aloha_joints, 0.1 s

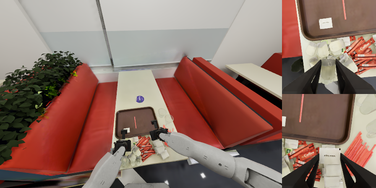R joints -24 -38 65 105 -90 -37 -59, 465 -58 85, 40 11 -91, 27 -96 0, 56. L joints -16 27 -21 -118 70 54 -59, 385 179 92, 38 0 -93, 1 -100 0, 39. Torso joints -111. Base. Camera 159 61 847, 72 -1 -70, -1 -100 0
[-0.283, 0.470, -0.369, -2.059, 1.229, 0.944, -1.036, 0.43, -0.423, -0.667, 1.130, 1.838, -1.564, -0.648, -1.025, 0.63, -0.111, 0.000, 0.000, 0.000]

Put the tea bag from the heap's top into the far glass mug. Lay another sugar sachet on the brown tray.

[-0.283, 0.470, -0.369, -2.059, 1.228, 0.944, -1.036, 0.31, -0.424, -0.668, 1.127, 1.838, -1.564, -0.648, -1.025, 0.55, -0.111, 0.000, 0.000, 0.000]
